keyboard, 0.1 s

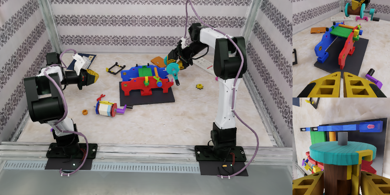R 126 656 931, -67 73 14, 74 67 4, 40. L -221 632 806, 83 30 47, 49 0 -87, 0. Camera 820, 0 69 73, 100 0 0

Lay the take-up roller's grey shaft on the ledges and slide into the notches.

R> f4 x40
